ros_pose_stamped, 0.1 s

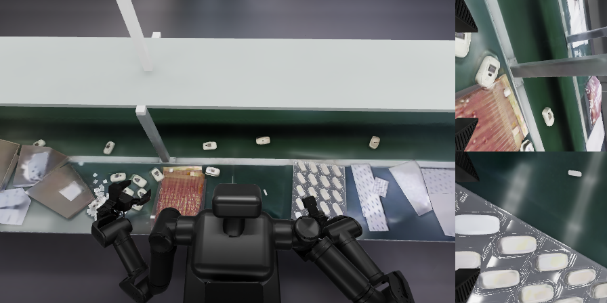R 150 -339 45, 35 13 -93, 36 -93 0, 108. L 275 449 129, 75 -31 -58, -40 -92 -2, 108. Camera -163 8 1363, 45 2 -89, 2 -100 -1
right_pose: {position: {x: 0.1499, y: -0.3386, z: 0.0446}, orientation: {x: -0.965, y: -0.179, z: -0.187, w: 0.035}}
right_gripper: {position: 0.1078}
left_pose: {position: {x: 0.2753, y: 0.4494, z: 0.1294}, orientation: {x: 0.869, y: -0.184, z: 0.452, w: 0.083}}
left_gripper: {position: 0.1078}

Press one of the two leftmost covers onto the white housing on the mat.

right_pose: {position: {x: 0.1488, y: -0.3383, z: 0.0374}, orientation: {x: -0.967, y: -0.171, z: -0.186, w: 0.034}}
right_gripper: {position: 0.0677}
